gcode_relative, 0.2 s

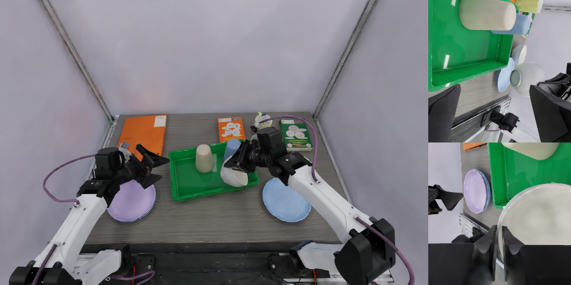R 287 -64 235, 49 67 -56, 6 -66 -75, 6. L 289 179 210, 67 -57 -48, 26 -43 87, 83. Camera -126 -23 882, 62 1 -78, 0 -100 -2

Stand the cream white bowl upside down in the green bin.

T1 G91 G1 X19.8 Y7.1 Z15.0 A7.2 B0.9 C0.1 S0.0
T2 G91 G1 X14.6 Y-25.8 Z5.9 A-5.7 B-2.8 C-3.1 S83.9
